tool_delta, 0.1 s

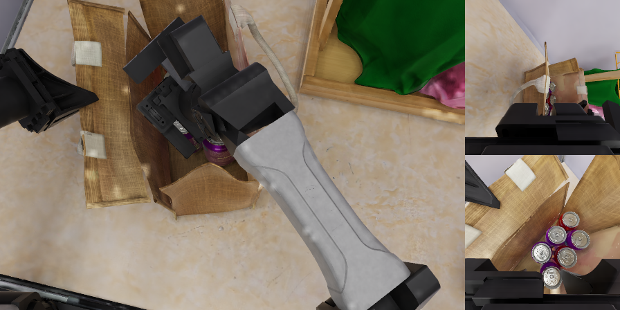R -54 602 228, -40 84 36, 66 0 75, 74. L -214 555 247, 54 54 64, 64 -76 10, 2. Camera 762, 0 96 28, 100 0 0

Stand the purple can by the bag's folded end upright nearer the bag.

R475521488495494498499 L500500500500500500498
